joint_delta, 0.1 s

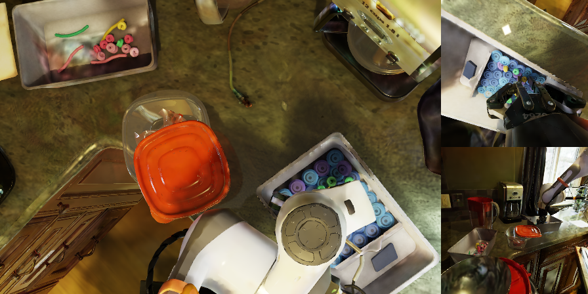R joints -11 0 -18 -145 1 146 -9, 406 -223 33, 1 0 -100, 34 94 1, 28. Camera 468 -213 999, 5 16 -99, 6 -99 -16

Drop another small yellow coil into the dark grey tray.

R500511500502502505499498
